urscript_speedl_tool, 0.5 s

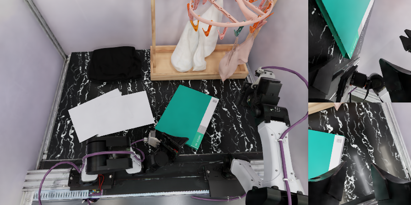R 385 686 381, 23 66 72, 95 0 -30, 49. L 122 842 232, 64 31 70, 16 -95 28, 91. Camera 899, -1 88 48, 100 1 0

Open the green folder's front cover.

speedl(in_tool([0.000, 0.000, 0.000, 0.00, 0.00, 0.00]), a=5) # right
rq_move(116) # right
speedl(in_tool([-0.005, -0.005, 0.024, -0.01, -0.01, 0.00]), a=5) # left
rq_move(0) # left
